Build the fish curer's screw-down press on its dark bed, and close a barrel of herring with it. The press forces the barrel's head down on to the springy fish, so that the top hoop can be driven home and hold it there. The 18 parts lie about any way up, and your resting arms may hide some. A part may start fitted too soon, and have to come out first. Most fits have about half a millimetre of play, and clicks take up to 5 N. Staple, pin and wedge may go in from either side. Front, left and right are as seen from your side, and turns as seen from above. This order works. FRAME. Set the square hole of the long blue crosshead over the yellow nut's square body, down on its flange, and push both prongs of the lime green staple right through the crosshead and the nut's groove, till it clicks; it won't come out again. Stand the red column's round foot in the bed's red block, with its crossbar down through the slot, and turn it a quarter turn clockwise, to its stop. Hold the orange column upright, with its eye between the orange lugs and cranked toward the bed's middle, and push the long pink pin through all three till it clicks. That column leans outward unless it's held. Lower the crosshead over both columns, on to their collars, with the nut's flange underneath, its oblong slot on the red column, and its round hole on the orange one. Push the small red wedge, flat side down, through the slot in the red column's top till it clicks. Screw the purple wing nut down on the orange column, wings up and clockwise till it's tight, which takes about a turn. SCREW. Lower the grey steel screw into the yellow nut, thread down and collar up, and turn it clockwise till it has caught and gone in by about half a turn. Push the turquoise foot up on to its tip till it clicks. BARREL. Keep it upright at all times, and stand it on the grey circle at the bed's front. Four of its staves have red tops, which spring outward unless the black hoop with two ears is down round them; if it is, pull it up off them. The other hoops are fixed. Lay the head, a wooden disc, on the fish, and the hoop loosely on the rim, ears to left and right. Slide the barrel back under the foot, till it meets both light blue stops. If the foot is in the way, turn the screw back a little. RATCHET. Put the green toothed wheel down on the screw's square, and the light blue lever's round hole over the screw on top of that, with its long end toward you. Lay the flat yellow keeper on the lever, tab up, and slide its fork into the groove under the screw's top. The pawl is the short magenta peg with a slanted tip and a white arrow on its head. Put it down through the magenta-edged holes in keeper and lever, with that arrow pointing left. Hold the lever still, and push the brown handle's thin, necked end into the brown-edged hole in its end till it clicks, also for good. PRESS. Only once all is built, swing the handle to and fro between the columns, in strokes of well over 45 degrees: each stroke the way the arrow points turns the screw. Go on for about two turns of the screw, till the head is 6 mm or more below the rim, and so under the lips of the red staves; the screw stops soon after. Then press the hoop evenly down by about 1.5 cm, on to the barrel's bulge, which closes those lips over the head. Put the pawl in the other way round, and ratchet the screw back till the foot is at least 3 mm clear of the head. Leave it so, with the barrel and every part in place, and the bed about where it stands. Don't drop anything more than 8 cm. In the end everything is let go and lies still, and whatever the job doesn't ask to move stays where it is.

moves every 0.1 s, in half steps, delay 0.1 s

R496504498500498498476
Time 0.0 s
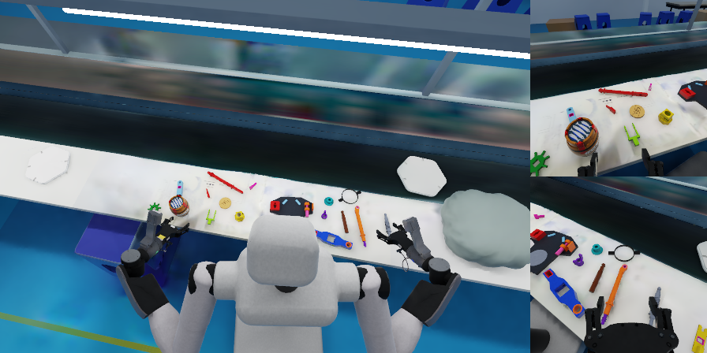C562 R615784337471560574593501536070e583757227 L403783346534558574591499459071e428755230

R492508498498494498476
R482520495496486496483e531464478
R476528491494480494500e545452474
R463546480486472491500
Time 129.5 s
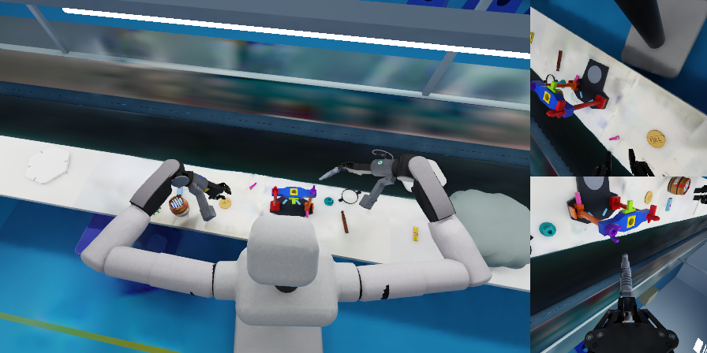C562 R563738382440568542424435497010e633710284 L453767368549587510420549466027e382698292

R448480505523456487491e481544565
R448494499521454485491
R446502493519454485491
R451496490521452481491
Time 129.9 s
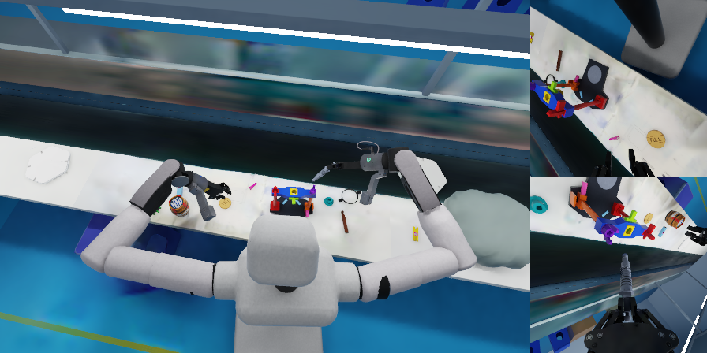C562 R553737382435568533424446464010e630713294 L453767368549587510420549466027e382698292

R454494492523450481491
R451494490523450479491e482460545
R449498491521452481491
R447500491519454483491
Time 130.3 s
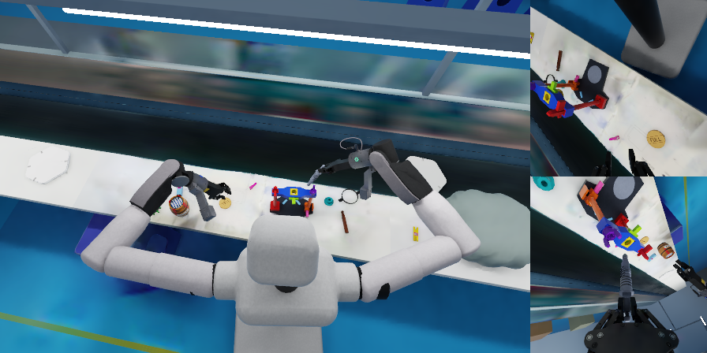C562 R543739380436574520438466429010e627702303 L453767368549587510420549466027e382698292

R449504491519454483491
R449504489519454483491
R449504489519454483491e470456542
R449504491519454483491e466452540
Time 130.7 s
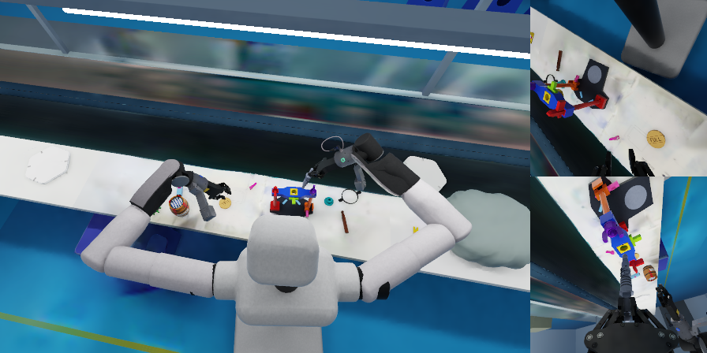C562 R534741378440579510459480411010e623699311 L453767368549587510420549466027e382698292

R454504492519456481491
R454504494519456481491
R462518494515466487491
R472530497512476491491
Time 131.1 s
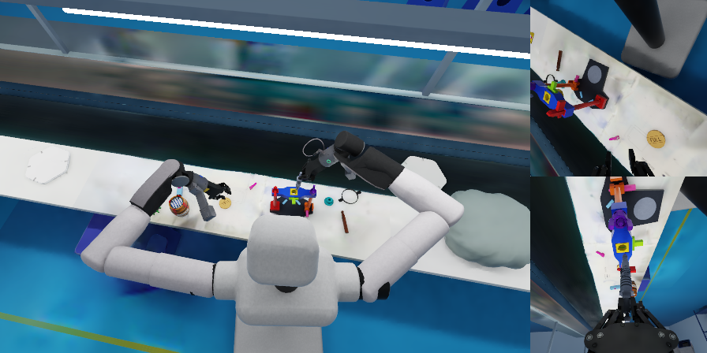C562 R525744376448585503487496401010e616692319 L453767368549587510420549466027e382698292

R488532499504488496491
R494526496
R500514500
hold
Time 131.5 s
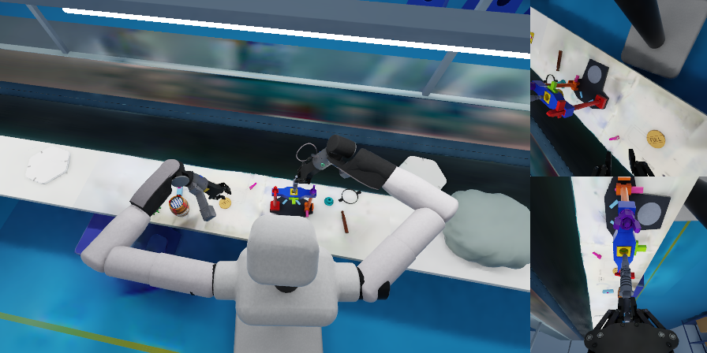C562 R523750375450587501495499400010e614691321 L453767368549587510420549466027e382698292

Re500490498
R500496502e500490498
R500494504
R498496502
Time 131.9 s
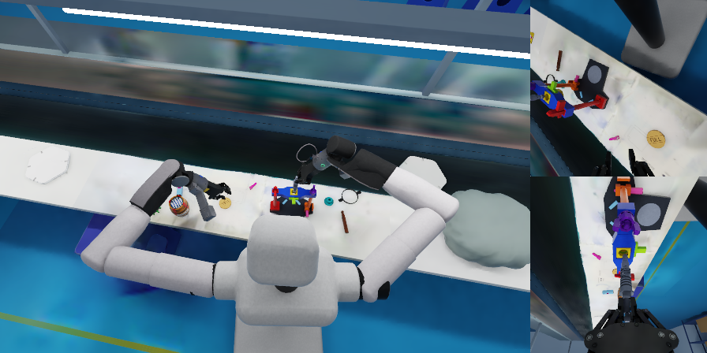C562 R523750375450587502495499400010e614691321 L453767368549587510420549466027e382698292

hold
hold
hold
hold
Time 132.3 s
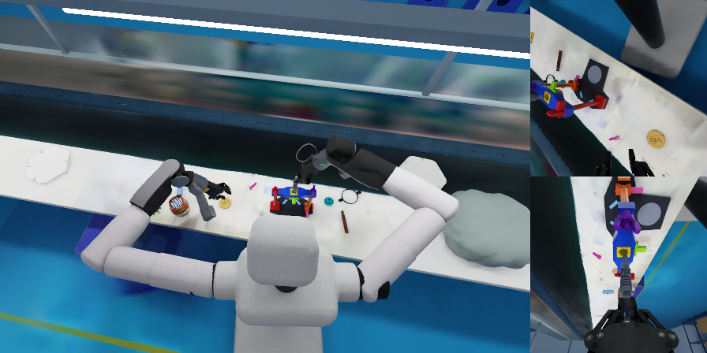C562 R523750375450587502495499400010e614691321 L453767368549587510420549466027e382698292

hold
R500504502
R500510504502500498491
R500518502
R500524498
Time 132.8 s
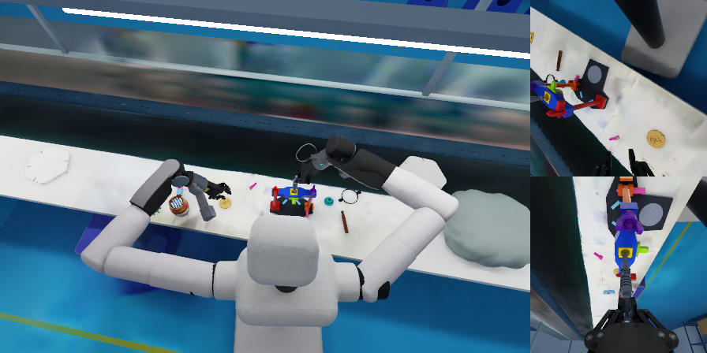C562 R523751376451587503495501400010e614691321 L453767368549587510420549466027e382698292

R500536496
R500542496
R502536496
R502526494
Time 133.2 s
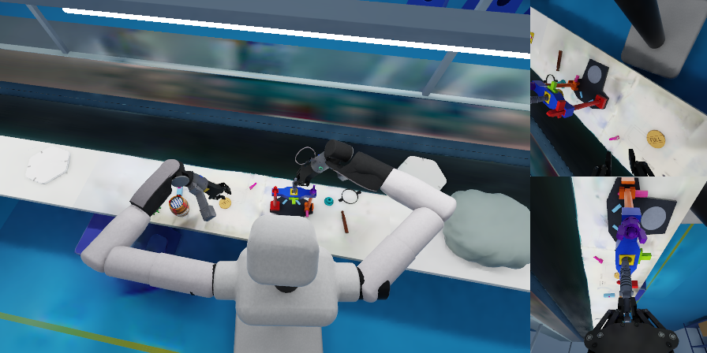C562 R523756376451587503495501400010e614693322 L453767368549587510420549466027e382698292

R500514496
R500508496
R500504498
hold
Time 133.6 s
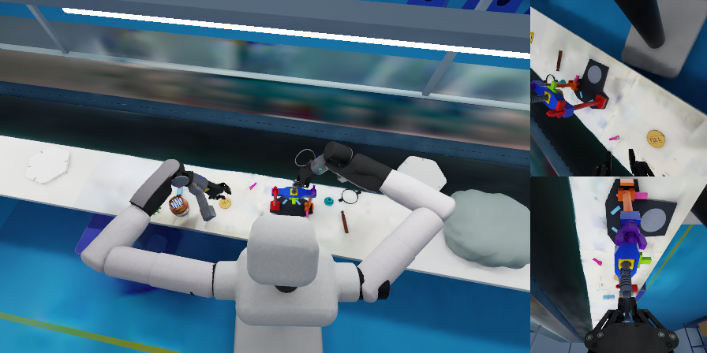C562 R523759376451587503495500400010e614694322 L453767368549587510420549466027e382698292

hold
R500506498
R500508498
R500508498
R500508500
R502508500
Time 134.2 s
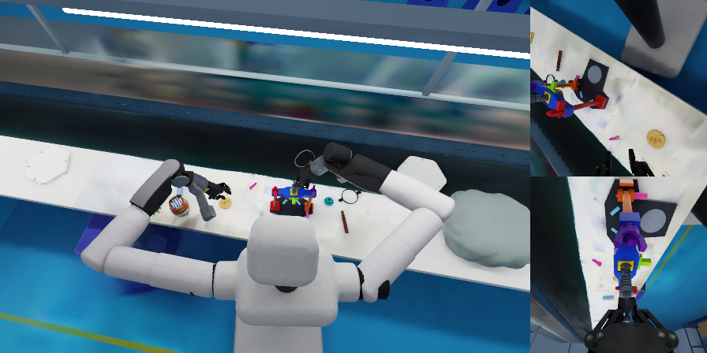C562 R522760376451587503495500400010e614695322 L453767368549587510420549466027e382698292

R502508500
R500508500
R500510500
R500510500
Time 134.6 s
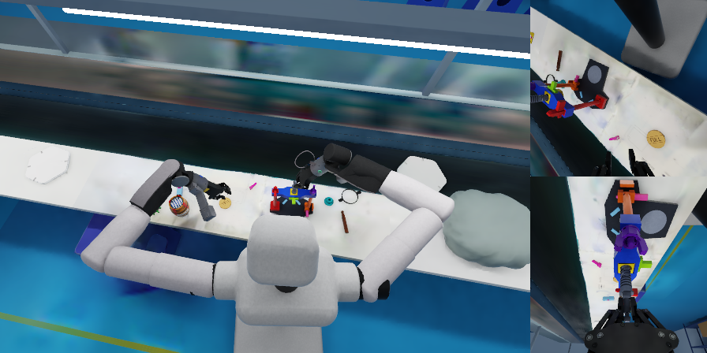C562 R523761376451587503495500400010e614695322 L453767368549587510420549466027e382698292

R500510498
R500510500
R500510500
R502510500
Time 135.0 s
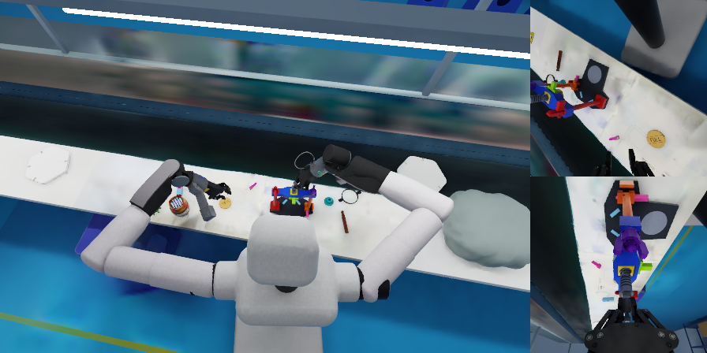C562 R522763376451587502495500400010e614696322 L453767368549587510420549466027e382698292

R502508500
R500508500
R500508500
R502510500e500492498
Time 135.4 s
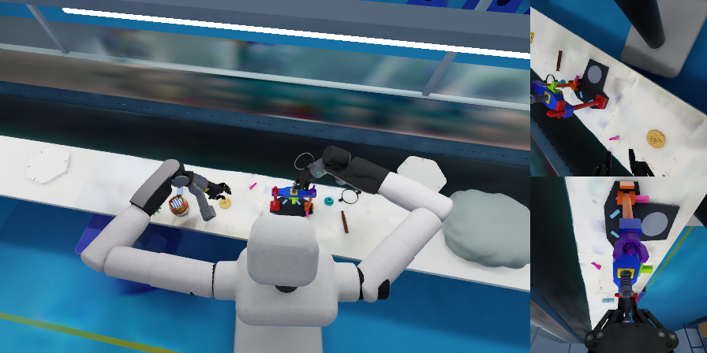C562 R523765376451587503495500400010e614696322 L453767368549587510420549466027e382698292

R502510500e500492498
R502506502
R500506502
R500508502
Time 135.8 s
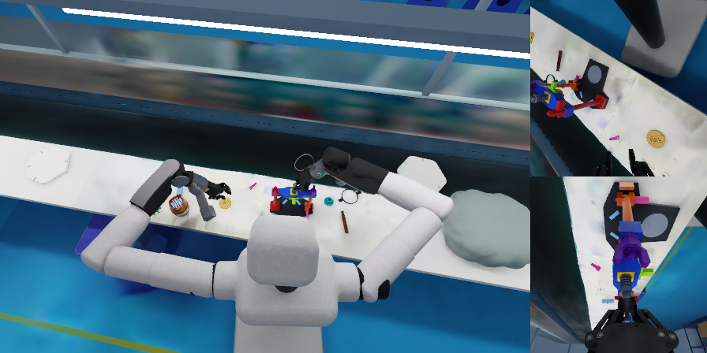C562 R523766376451587502495500400010e614696322 L453767368549587510420549466027e382698292

R500510500
R500510500
R502510500
R502510500
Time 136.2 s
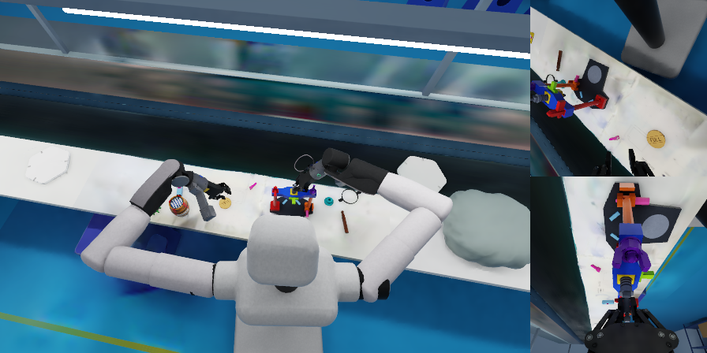C562 R523768376451587502495500400010e614696323 L453767368549587510420549466027e382698292

R500510500
R500508500
R500500500
hold
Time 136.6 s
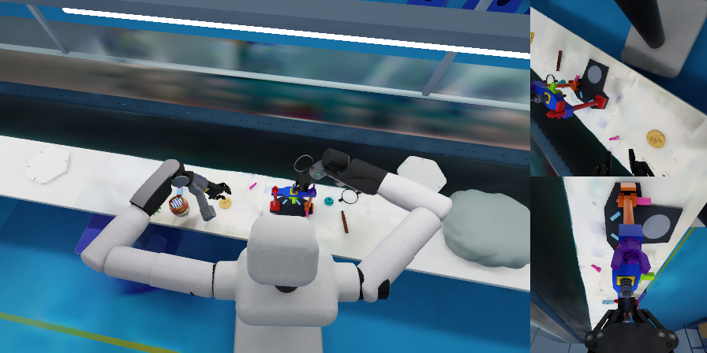C562 R522768376451587503495501400010e614697323 L453767368549587510420549466027e382698292

hold
hold
hold
R500502500500518500491
R500502500500536500491
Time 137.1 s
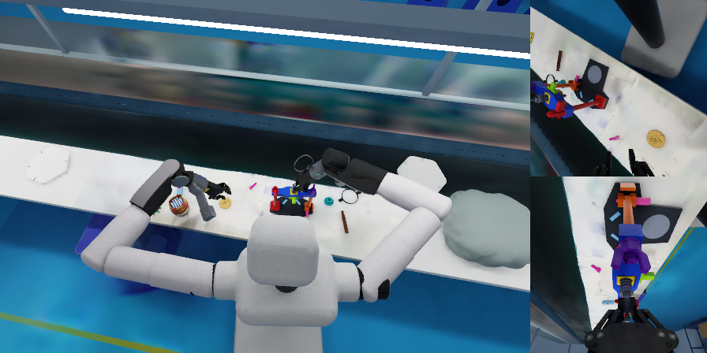C562 R522768376451587504492500400010e614697323 L453767368549587510420549466027e382698292

R500502496502544500491
R502502494502546500491
R500502494500546502491
R500502494500548502491
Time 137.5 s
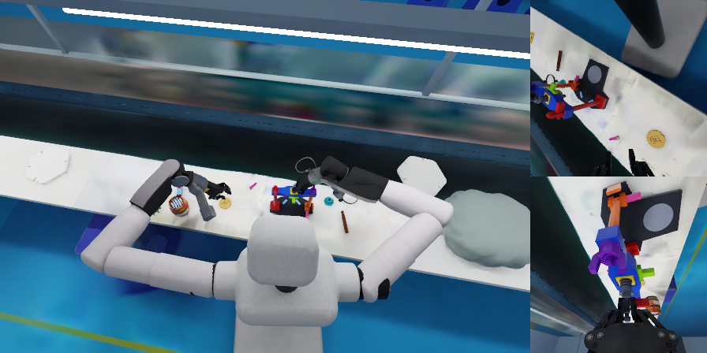C562 R523768377455587520461501408010e617702320 L453767368549587510420549466027e382698292

R500502494500548500491e502514498
R500502494500548500491e496494504
R500502496500550498491
R500502496500548498491
